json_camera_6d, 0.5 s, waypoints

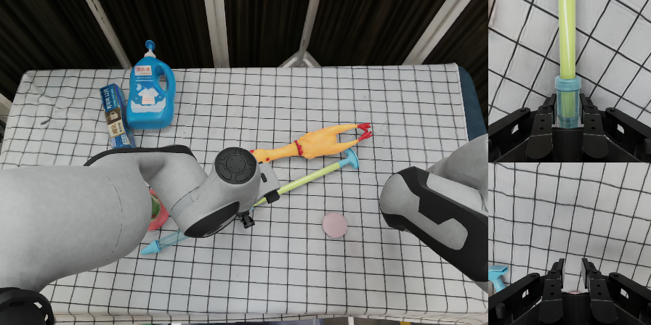R 371 104 749, 0 36 93, 12 93 -36, 22. L -12 119 840, 1 35 94, 41 86 -32, 26. Camera 852, -1 -36 -93
{"right": {"position": [0.371, 0.104, 0.749], "rotation": [0.993, -0.112, 0.039, 0.118, 0.925, -0.360], "gripper": 0.022}, "left": {"position": [-0.012, 0.119, 0.840], "rotation": [0.914, -0.381, 0.137, 0.405, 0.855, -0.323], "gripper": 0.026}}

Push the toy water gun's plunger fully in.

{"right": {"position": [0.371, 0.104, 0.749], "rotation": [0.993, -0.112, 0.040, 0.118, 0.925, -0.361], "gripper": 0.023}, "left": {"position": [-0.013, 0.129, 0.777], "rotation": [0.962, -0.256, 0.091, 0.271, 0.898, -0.348], "gripper": 0.000}}
